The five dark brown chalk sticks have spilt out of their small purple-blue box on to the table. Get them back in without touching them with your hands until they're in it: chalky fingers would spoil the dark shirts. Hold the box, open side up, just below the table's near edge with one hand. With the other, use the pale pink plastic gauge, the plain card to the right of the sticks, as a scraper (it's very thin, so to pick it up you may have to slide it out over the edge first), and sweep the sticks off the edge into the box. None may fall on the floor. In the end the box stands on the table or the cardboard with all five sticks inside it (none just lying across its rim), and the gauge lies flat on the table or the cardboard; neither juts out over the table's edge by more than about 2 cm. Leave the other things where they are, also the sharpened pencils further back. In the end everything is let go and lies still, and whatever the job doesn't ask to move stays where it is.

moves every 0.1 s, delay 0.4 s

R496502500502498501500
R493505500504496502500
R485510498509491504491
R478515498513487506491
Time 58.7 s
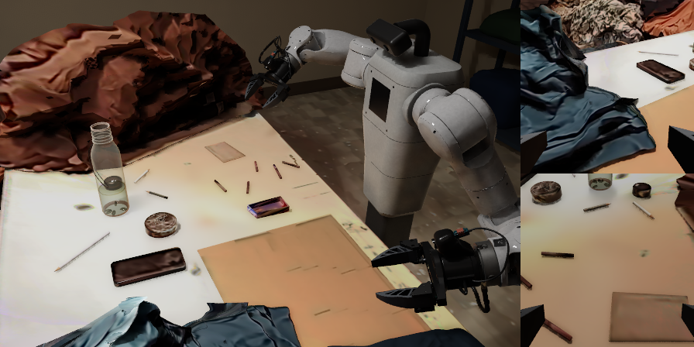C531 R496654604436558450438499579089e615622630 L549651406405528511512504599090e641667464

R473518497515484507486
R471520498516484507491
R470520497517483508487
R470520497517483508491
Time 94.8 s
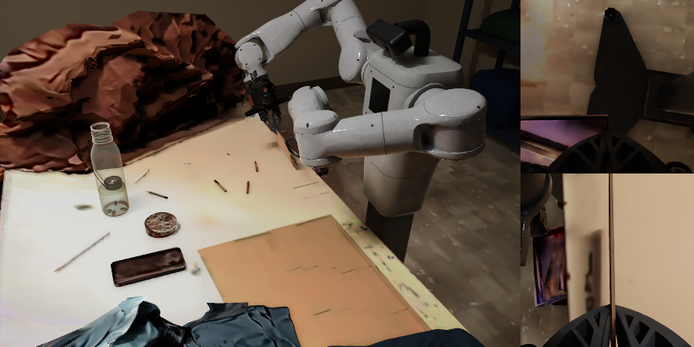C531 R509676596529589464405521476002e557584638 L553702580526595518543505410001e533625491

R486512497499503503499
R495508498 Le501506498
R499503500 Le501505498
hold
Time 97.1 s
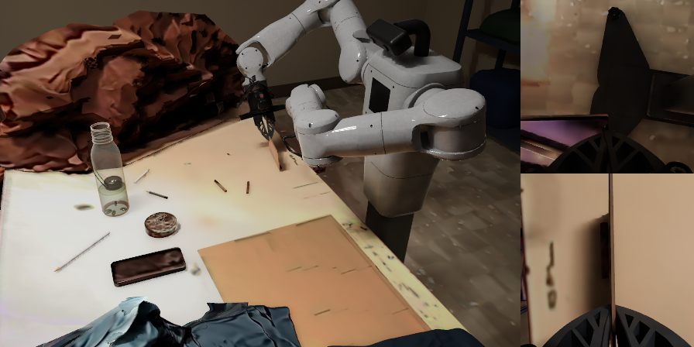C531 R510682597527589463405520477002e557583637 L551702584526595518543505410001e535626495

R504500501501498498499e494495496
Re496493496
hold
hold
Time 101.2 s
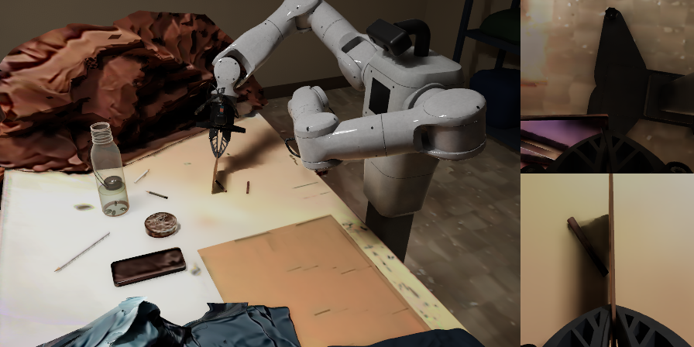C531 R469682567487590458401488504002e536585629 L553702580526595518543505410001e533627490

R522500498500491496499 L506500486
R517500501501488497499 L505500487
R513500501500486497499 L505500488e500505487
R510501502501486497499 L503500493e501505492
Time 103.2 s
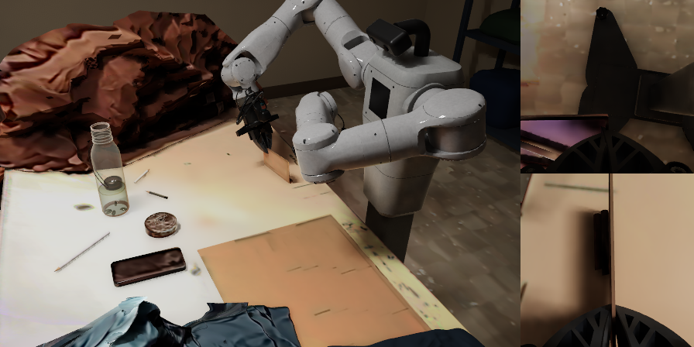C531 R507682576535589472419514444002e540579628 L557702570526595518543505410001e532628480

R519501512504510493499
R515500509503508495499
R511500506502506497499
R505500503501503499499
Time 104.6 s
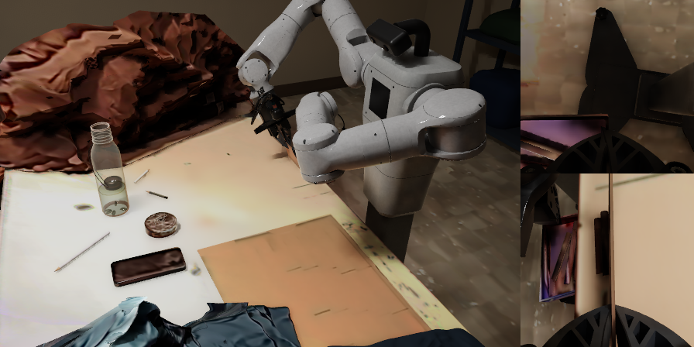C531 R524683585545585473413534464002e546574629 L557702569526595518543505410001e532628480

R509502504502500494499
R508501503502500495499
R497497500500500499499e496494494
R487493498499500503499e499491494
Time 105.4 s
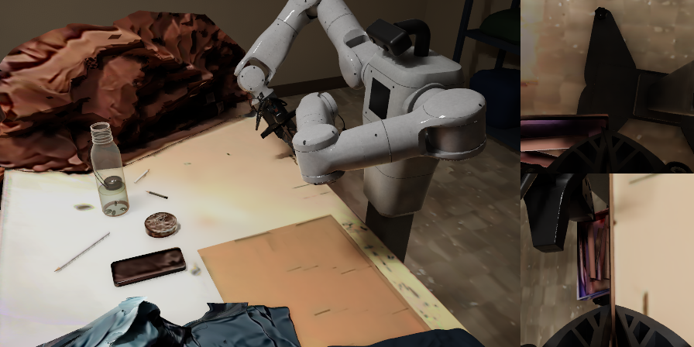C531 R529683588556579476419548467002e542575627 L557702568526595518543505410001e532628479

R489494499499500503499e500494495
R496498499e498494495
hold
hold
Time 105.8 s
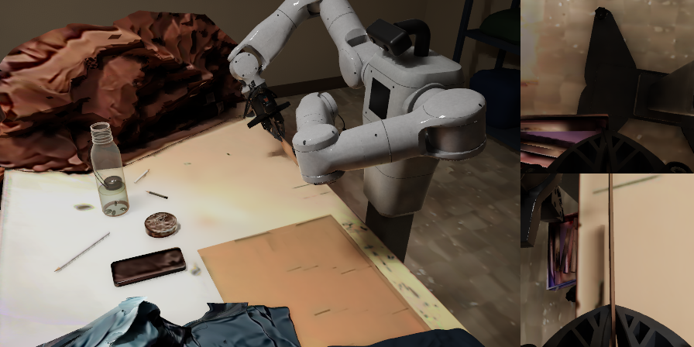C531 R517677587546584473413536465002e544572626 L557702569526595518543505410001e532628479

hold
R498497503500502503499 L500497500
R497496507501503506499 L501493500
R494492516503505513499 L502486499
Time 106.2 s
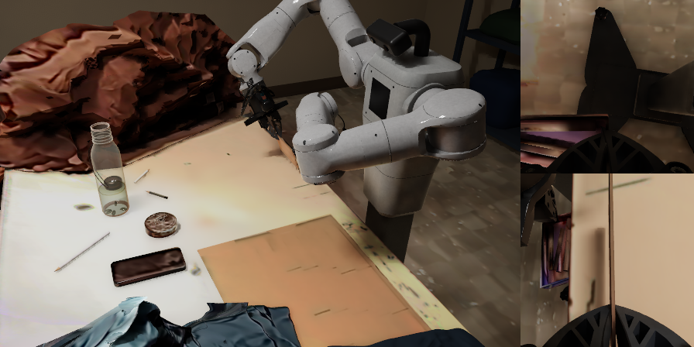C531 R516676586545585472413534465002e545570626 L557702569526595518543505410001e532628479

R492489522504507518499 L502481498499500499500
R492488526505509521499 L502477499498500499500
R493489527505509522499 L502476499
R496490527505509521499 L501479497499501500500
R497492526505509521499 L498483494e496481498
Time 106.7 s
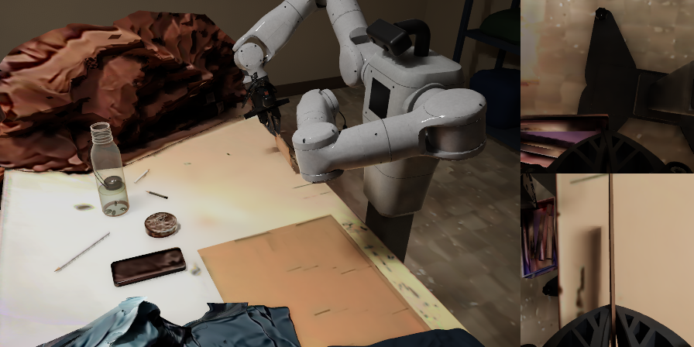C531 R513674590530591472407522471002e553566625 L558698568526595517543505410001e531626479

R497495526504509521499 L492490488499500499500e496481491
R497497527504510521499 L486496483
R498500528504510521499 L483499481
R499502529504509520499 L485500480
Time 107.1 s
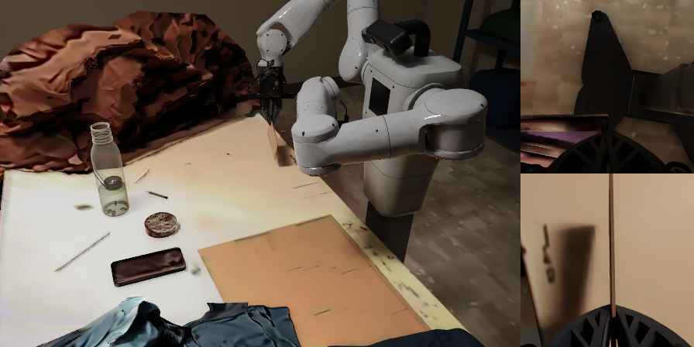C531 R509670601496597478402492484002e573557622 L558690567527595516543503410001e530622478

R501505529504510520499 L484500480
R501506530504510521499e528514503 L484500480499500500500e499486484
R503509527504510521499e524518508 L484500479e500483485
R504511526503510521499 L483500479
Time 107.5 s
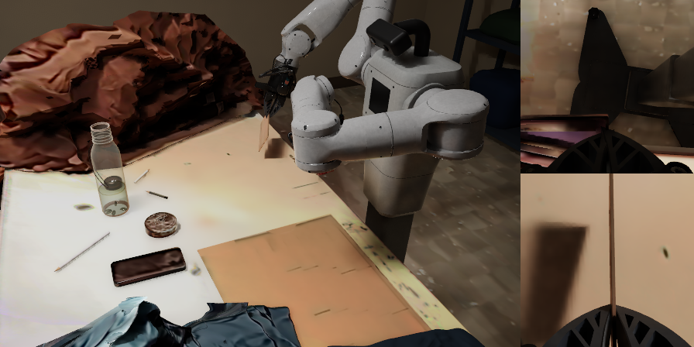C531 R506668613462592487408461494002e589556619 L553688561527595515543502410001e529617473

R508514520502509520499 L484500481499499500500
R510516519503510520499 L486501482
R513519513503509520499 L490503486
R516521508502509520499 L492505489499500499500e500490495
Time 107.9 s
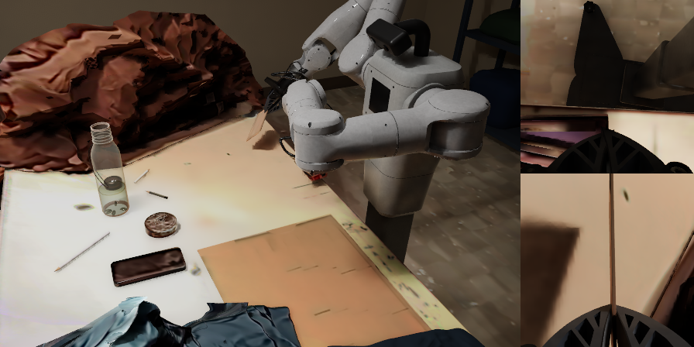C531 R505670626434575501425434501002e599562620 L546688553527595515542502409001e529613466

R518525507502509520499 L496507493e500490500
R519528507503509520499 L495507495
R520533510503509520499 L499508498
R521536511504508521499 L499509500
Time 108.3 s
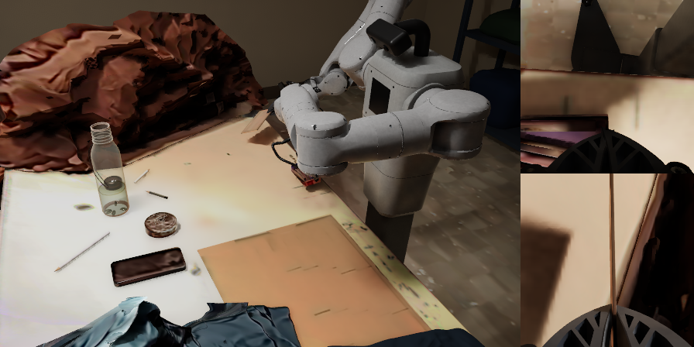C531 R508674634414549515451413504002e601574628 L542689547528595514543501410001e530612460

R516535510503507516499 L500510500
R511533507502505512499e521562487 L501509501
R505524504502503508499e522546483 L502505501
R505521504501504504499 L501502501
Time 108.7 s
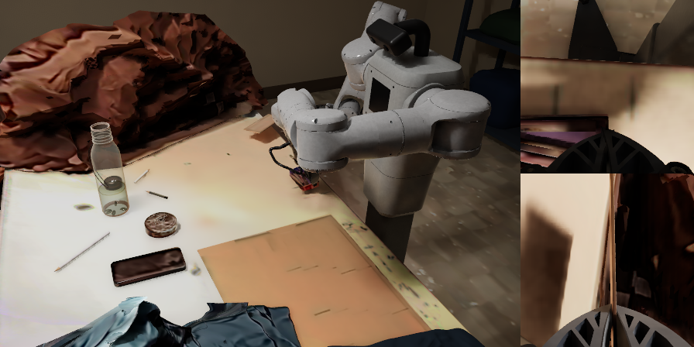C531 R515683639406517529483402503002e602599637 L540692545528595513543500410001e530610460

R501511501 Le499494503
R500504499 Le499494502
hold
hold
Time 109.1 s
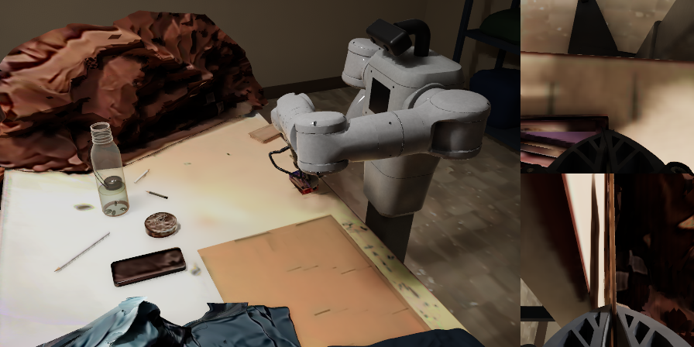C531 R519695641407501535499400500002e608622635 L540694545528595513543500410001e530611460

hold
hold
hold
hold
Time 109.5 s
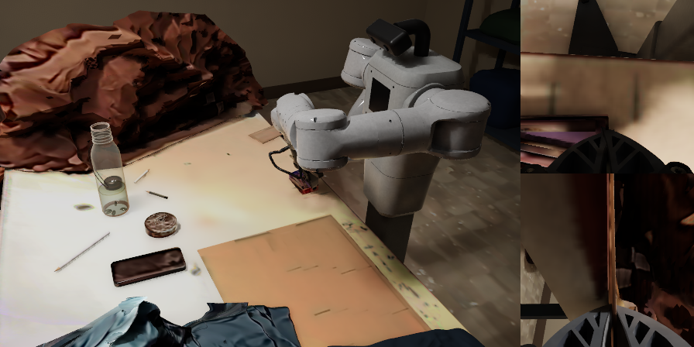C531 R519697641407500536500400500002e608625634 L540694546528595514543500410001e530610461

R500500500500500500514 L501500498500500500514
R500500500500500500510 L502500497500500500512
R500501500500500500515 L501500498500500500507
R501501501500500500508e510502494
R512501506500500500505e516498491 L497493499
R523500513 L495486498
R523501513 L491476496500500500510
R518500510 L488471495500500500510
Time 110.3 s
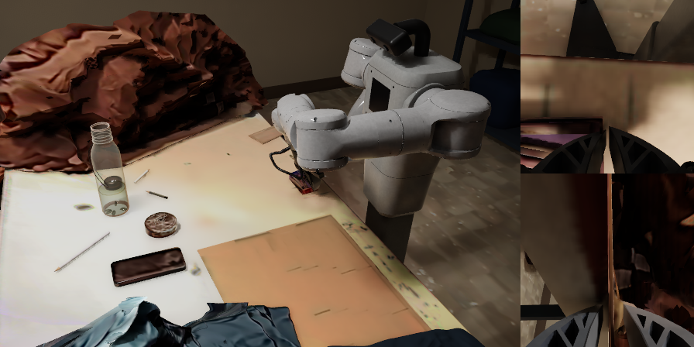C531 R519697641407500536500400500017e609625633 L541695545528595513542500409012e530609460

R508500507500500500488e512498492 L481466494501499501527
R502500505500500500488e512502491 L478464492501499501522
R495499503500501500487 L482473494500499501519e503476496
R489500499500500500495 L488482497500499501509e503477500
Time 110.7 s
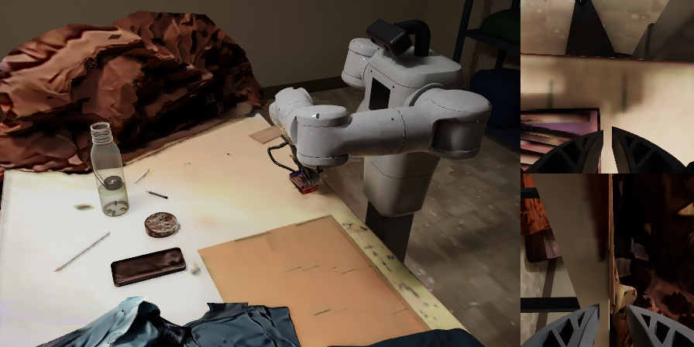C531 R526697644407500536500400500019e614624631 L539688543529595512542499409018e530606459

R484499495 L493492498500500502505
R481499493 L497497500
R481499493
R482499493e498509499 Le502488503
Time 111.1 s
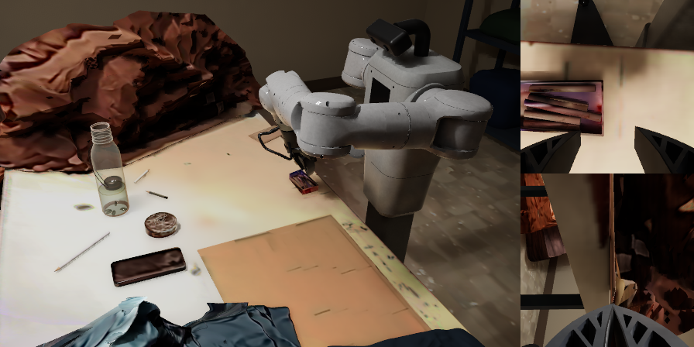C531 R527697645407500536500400500000e616624629 L533677541529595513543499410047e531599457

R489499496500500500514e500505498 Le502486503
R496498499500500500505 L498499499
R508491500500500500513
R516483500500500500510
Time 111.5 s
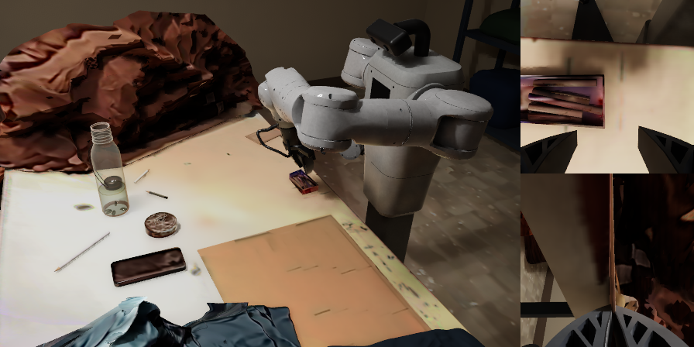C531 R520697643407500536500400500000e615626629 L532676541528595514543500410050e532596457

R524476500500500500533
R527471500500500500526 Le502487504
R522477501500500499523 Le502487504
R515485501500500500511 L498500498
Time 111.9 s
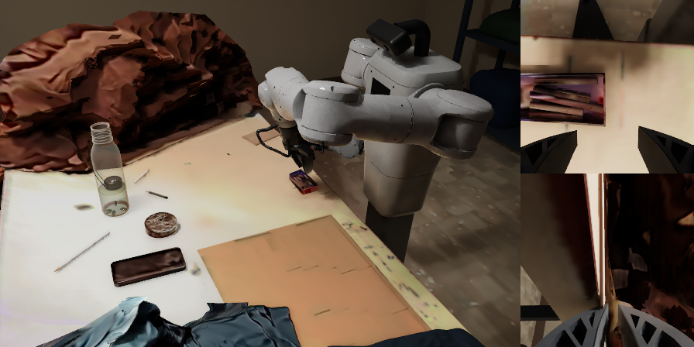C531 R520694642407500536500400500011e616625629 L531676541527595513543500410050e532593457

R506492500500500500506e508493494
R502498500e506498495
hold
hold
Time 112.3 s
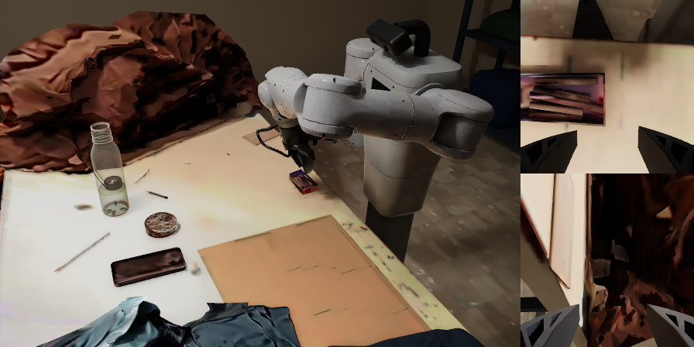C531 R529685642407500536500400500047e620613627 L531675541527595513543500410050e532591458

hold
hold
hold
hold
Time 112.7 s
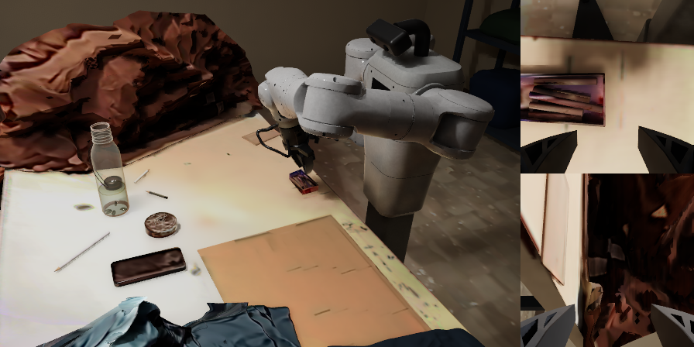C531 R530683642407500536500400500050e622612626 L531676541528595513543500410050e532591458

hold
hold
hold
hold
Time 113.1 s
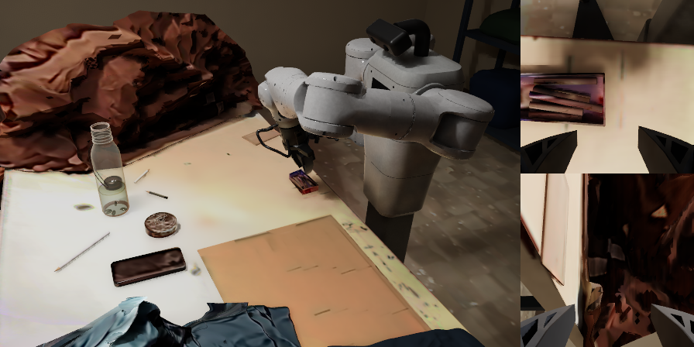C531 R530683642407500536500400500050e622612626 L531676541528595513543500410050e533590458

hold
hold
hold
hold
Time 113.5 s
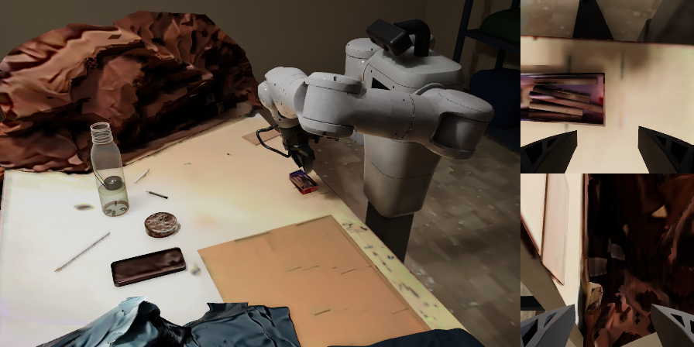C531 R530683642407500536500400500050e622612626 L531676541528595513543500410050e533590458

hold
hold
hold
hold
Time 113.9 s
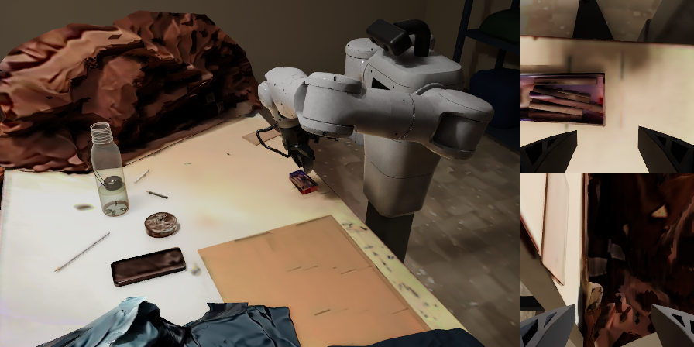C531 R530683642407500536500400500050e622612626 L531676541528595513543500410050e533590458

done
